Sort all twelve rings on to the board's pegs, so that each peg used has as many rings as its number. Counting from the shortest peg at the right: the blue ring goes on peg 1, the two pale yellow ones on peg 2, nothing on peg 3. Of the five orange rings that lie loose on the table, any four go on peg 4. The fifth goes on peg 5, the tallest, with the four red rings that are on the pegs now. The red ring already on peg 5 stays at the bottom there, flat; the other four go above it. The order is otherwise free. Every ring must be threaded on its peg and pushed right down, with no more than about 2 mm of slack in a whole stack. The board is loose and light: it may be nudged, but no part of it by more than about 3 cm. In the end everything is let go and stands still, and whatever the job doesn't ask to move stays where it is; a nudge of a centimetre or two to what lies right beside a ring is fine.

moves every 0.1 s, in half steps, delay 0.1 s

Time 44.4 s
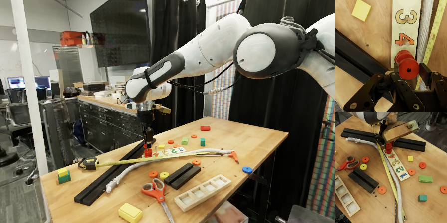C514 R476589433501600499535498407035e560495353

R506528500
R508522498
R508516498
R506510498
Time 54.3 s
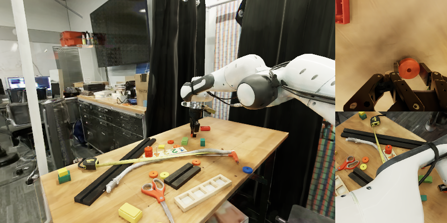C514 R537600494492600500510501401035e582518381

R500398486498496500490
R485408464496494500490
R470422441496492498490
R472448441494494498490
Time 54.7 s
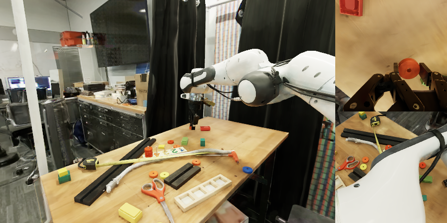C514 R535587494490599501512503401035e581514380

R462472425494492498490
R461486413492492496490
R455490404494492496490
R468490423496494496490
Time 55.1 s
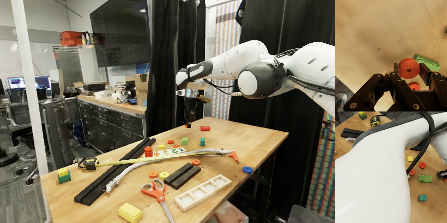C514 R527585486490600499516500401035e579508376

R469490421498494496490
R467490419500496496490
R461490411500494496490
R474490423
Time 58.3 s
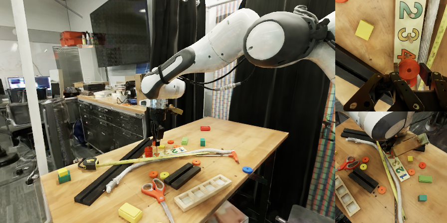C514 R485587438490599495535499406035e568489354

R513494480
R513494480
R511496484
R508500488
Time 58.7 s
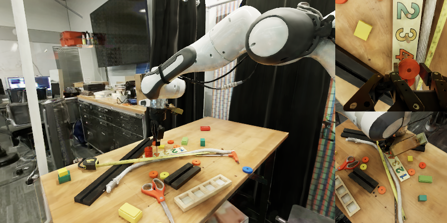C514 R486586436492600496534499406035e568488353

R506502494
R502504500
R500504502
R498502504
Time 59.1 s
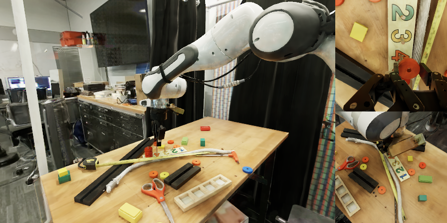C514 R487587435492600496534499406035e569486352

R498500504
R498500504
R498500504
R498500504
R498500504
R498500504
R498500504
R498500504
R498500504
R498500504
R498502504
R498502504
R498504502
R500504502
R498508502
R498510502
R496512504
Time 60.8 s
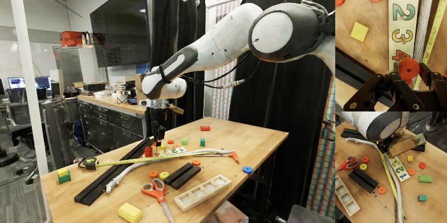C514 R486587435492600496534499406035e569487353

R494514506
R494512506
R494512506
R496508504
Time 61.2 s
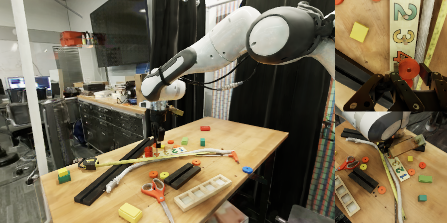C514 R486589436492600496534499406035e568488353

R496506504
R496502504
R496500502
hold
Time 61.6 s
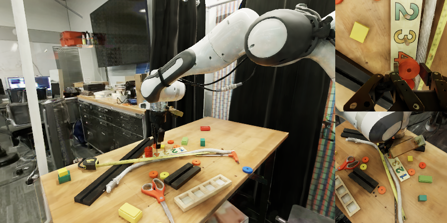C514 R486590436492600496534499406035e568489354

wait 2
R498502500
R498504500
R498506500
R498506500
R498506500
R498506502
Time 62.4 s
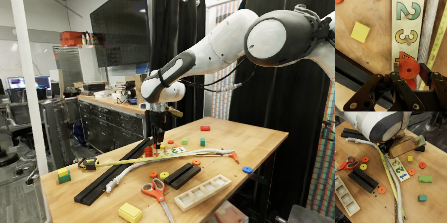C514 R485591437492600496534499406035e567489354

R496506502
R496506500
R498510500
R498516500
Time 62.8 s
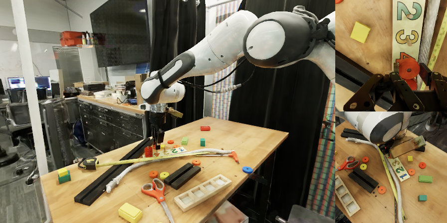C514 R485592437492600496534499406035e567490354

R498512500
R500514498
R502514496
R504514496
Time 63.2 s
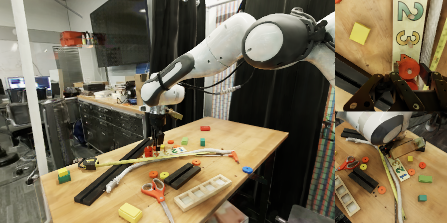C514 R485594437492600497534499406035e567490355

R506516494
R508518492
R508518492
R510520492
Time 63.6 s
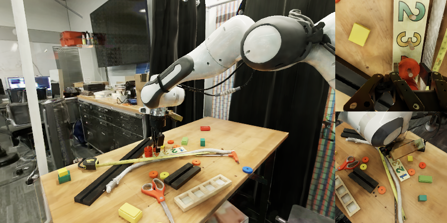C514 R485596437492600497534500406035e566491355

R510520492
R510518492
R508518492
R508518492
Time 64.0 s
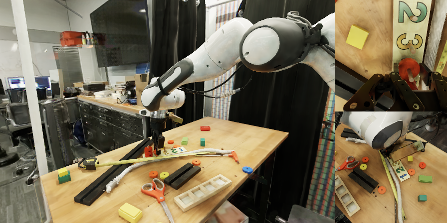C514 R486599437493600497534500406035e566492355

R508518492
R508512492
R508508492
R508508492
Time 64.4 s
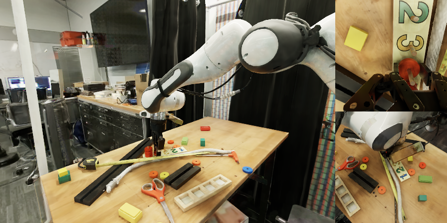C514 R486600437493600497533500406035e566492356

R508508492
R508508492
R508508492
R508508492
R508508492
R508506492498496502516
R508502492498496502516
R508500492498496502516
R506496492498498502508
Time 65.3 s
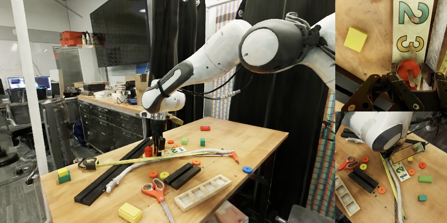C514 R486600438493600497534500406051e566492356

R502478492
R502464492
R502438492498498502505
R502414490498498502506
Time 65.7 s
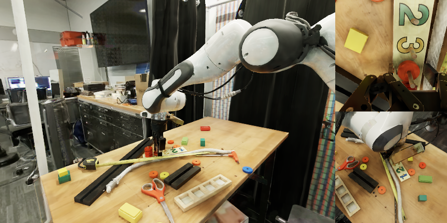C514 R486599438492600498534500406052e566491355

R510406500498504500500
R516408511496510498500
R529428537496518498500
R536446557496526498500
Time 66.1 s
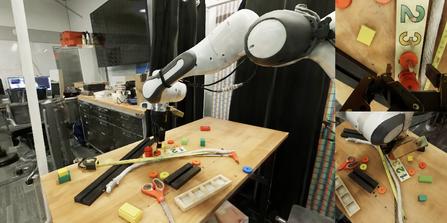C514 R487587441490600499531502405057e569489355

R532466551494522498500
R530480557494524498500
R524490565494524498500
R524494577494528498500
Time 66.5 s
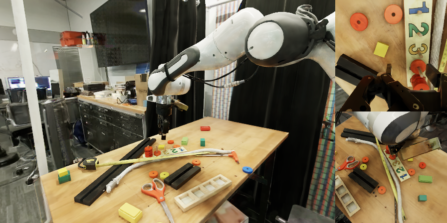C514 R494584452490600500518502402057e570491358

R514496558494520498500
R514498562494522498500
R516498567494524498500
R516496569494524498500
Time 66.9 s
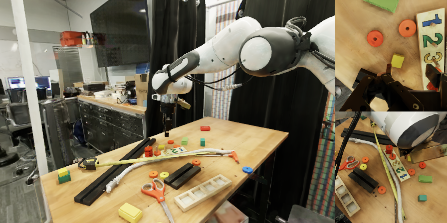C514 R498584461491600501509502400057e570496362

R518504573496524498500
R518514573496526500500
R508514552496520500500
R503526538496516500500
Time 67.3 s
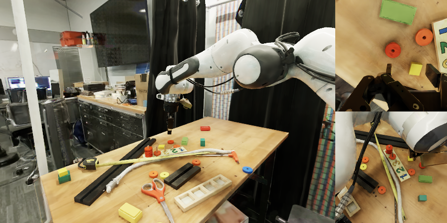C514 R502587472491600502498502400057e570503368

R497530526496514498500
R495530520496514498500
R494528512496510498500
R494524506496506500500
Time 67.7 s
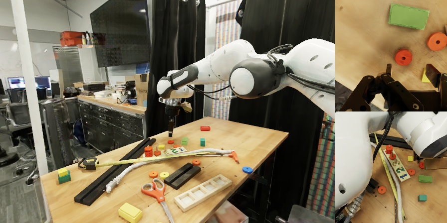C514 R503593475491600502493501400057e569509371

R494518504
R494512504
R494508504
R492508504
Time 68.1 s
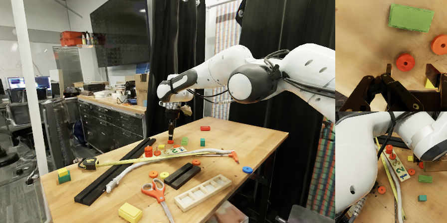C514 R503597475492600500492500400057e569512372

R492508506
R492508506
R492502506
R492498504
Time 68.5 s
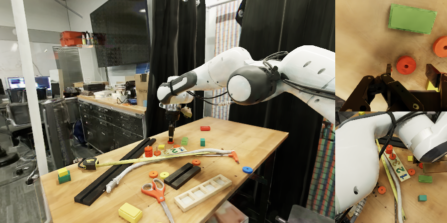C514 R503599475492600500492499400057e569512372

R492492504
R492490504
R492490504
R492490504
R494492504
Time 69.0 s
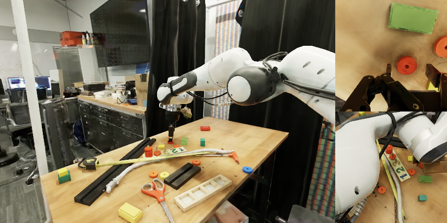C514 R503599476491600500492500400057e568513373

R496496502
hold
hold
R502502496
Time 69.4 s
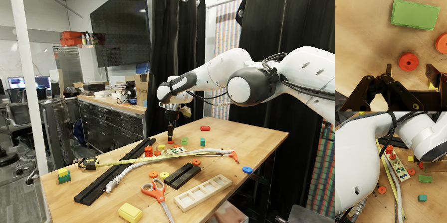C514 R502598476490599501491500400057e568513373

R502500494
R500498494
R500498496
hold
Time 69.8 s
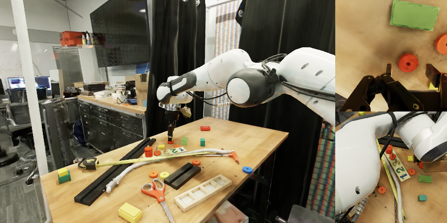C514 R502599476491600500491500400057e568514373

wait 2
R498508500
R496518500
R496524500
R496528502
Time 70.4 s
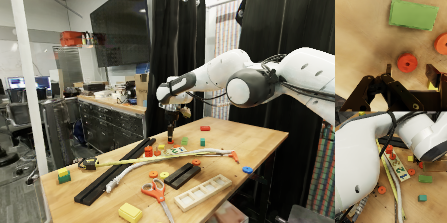C514 R502600475491600500491499400057e568514373

R496526504
R496522506
R494516508
R494510510
